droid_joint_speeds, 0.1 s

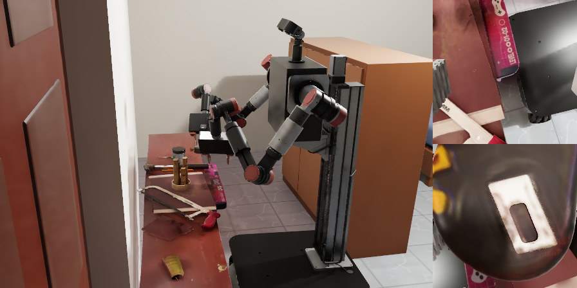R joints 133 -81 -101 -91 54 110 -44, 384 -136 177, 11 59 -80, 98 -22 -2, 67. L joints -124 -87 139 -114 -54 104 27, 333 88 197, -12 -49 -86, -97 22 1, 69. Camera 514 1775 889, -9 -93 -34, -99 10 0

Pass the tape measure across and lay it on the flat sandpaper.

[0.47, -0.68, -0.63, 0.96, -0.12, -0.13, -0.67, 0.20, 0.00, 0.00, 0.00, 0.00, 0.00, 0.00, 0.00, 0.00]
